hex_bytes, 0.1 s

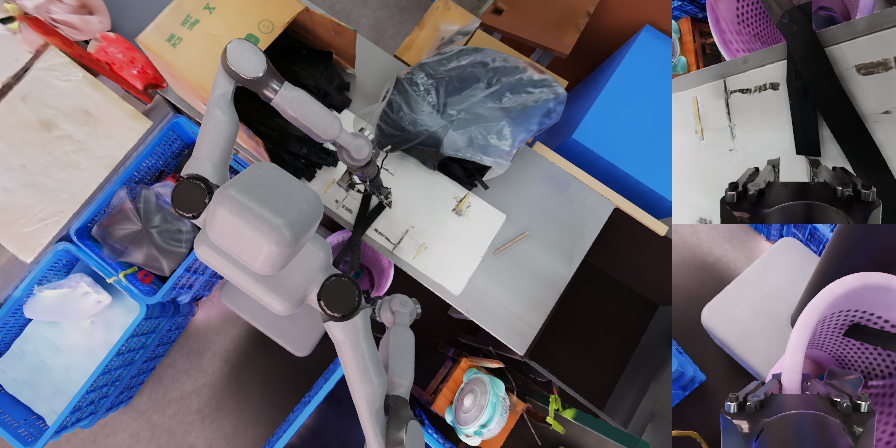R 55 1464 -8, -38 92 9, -10 -14 99, 14. L 165 1351 302, 39 87 -32, -61 50 62, 26. Camera 1372, 0 98 17, 100 0 0

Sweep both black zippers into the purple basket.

800800800800800800FFF8788087F480581C80DB0B
